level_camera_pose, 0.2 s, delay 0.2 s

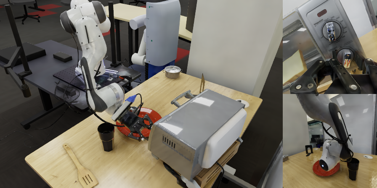R 41 690 707, 70 8 -71, -65 48 -59, 42. Camera 808, 0 55 84, 100 1 0
R510673427570508429435548441042

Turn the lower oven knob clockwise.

R508673429570508429435548442042
